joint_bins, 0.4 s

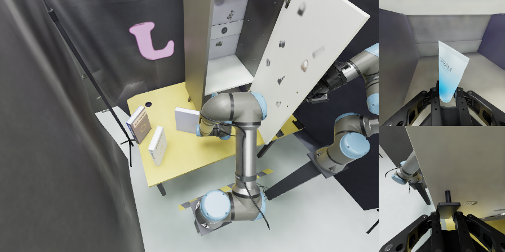R joints -46 -48 -130 -55 114 -28, 259 -165 522, 13 69 -71, 98 -18 1, 31. L joints -109 -142 -110 42 99 -5, 660 53 168, 86 -14 -49, -16 -99 0, 34. Camera -84 528 1173, 50 -20 -84, -36 -93 0

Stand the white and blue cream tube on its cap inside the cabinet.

128 128 128 128 128 128 1 128 128 128 128 128 128 0
